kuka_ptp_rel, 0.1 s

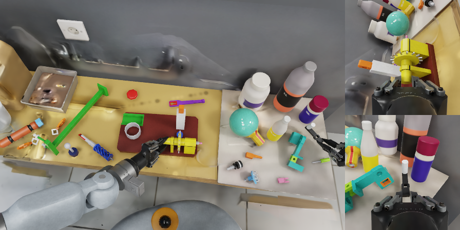R joints 51 -15 -136 66 70 32 -37, 328 -631 46, 81 26 -53, 37 -92 10, 18. L joints 9 -44 75 -105 10 11 -12, 449 -66 76, 52 -76 -40, -48 12 -87, 24. Camera 84 -4 991, 45 -10 -89, -23 -97 0

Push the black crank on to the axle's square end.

R: PTP_REL {A1 -4.17, A2 -3.19, A3 5.39, A4 4.78, A5 -4.66, A6 2.15, A7 3.70}
R: GRIP(0.0)
L: GRIP(0.0)
